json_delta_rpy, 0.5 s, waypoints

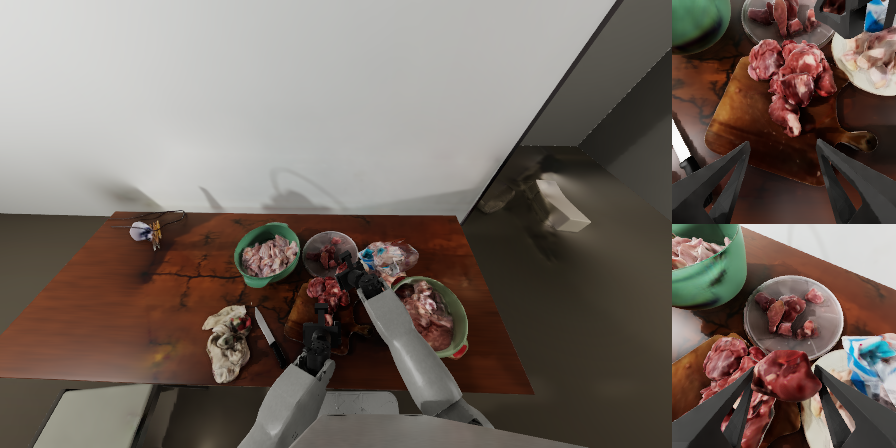R 561 29 122, 62 38 -69, 54 -84 1, 71. L 359 109 111, 60 0 -80, 1 -100 0, 78. Base. Camera 160 59 922, 63 1 -77, 0 -100 -1

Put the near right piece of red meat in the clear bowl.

{"right": {"position": {"x": 140.2, "y": -9.0, "z": -17.2}, "rotation": {"roll": -1.2, "pitch": 4.8, "yaw": -12.5}, "grip": 0.72}, "left": {"position": {"x": 0.0, "y": 0.5, "z": 0.0}, "rotation": {"roll": 0.1, "pitch": 0.0, "yaw": 0.1}, "grip": 0.87}, "base": {"forward": 0.0, "left": 0.1, "turn_left": 0.0}}
